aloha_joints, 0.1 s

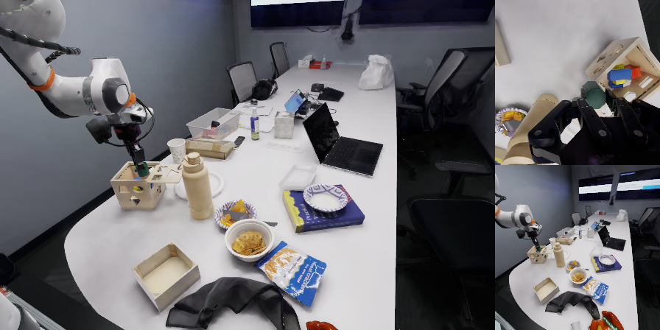R joints 15 19 10 -125 -5 147 53, 513 247 219, 2 3 -100, 43 90 4, 37. Camera 27 -415 645, 76 38 -53, 42 -91 -5
[0.265, 0.336, 0.172, -2.183, -0.084, 2.557, 0.928, 0.42]

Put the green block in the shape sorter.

[0.313, 0.413, 0.167, -2.034, -0.128, 2.449, 0.979, 0.00]
